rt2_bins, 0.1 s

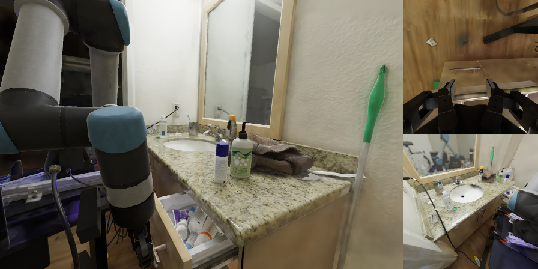R 560 -12 -84, -13 21 -97, -92 34 20, 50. Camera 846 -189 217, -61 78 -15, 79 62 4

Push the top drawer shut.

0 130 133 128 131 126 127 106
